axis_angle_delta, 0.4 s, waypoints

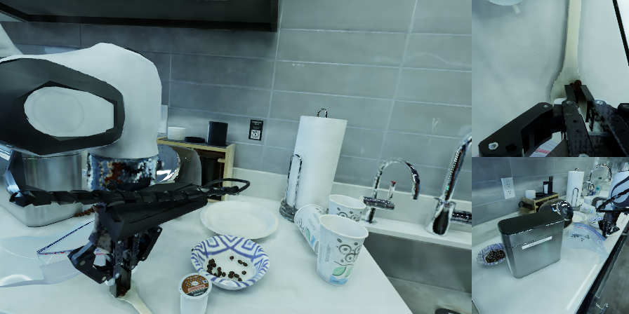R 441 9 22, -2 2 -100, -100 2 2, 12. Camera 285 -283 305, 83 52 -19, 55 -83 10

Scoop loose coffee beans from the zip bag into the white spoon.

position: 0.8 0.4 0.6; rotation: 0.79 -0.58 0.22 2.1; gripper: 0.3
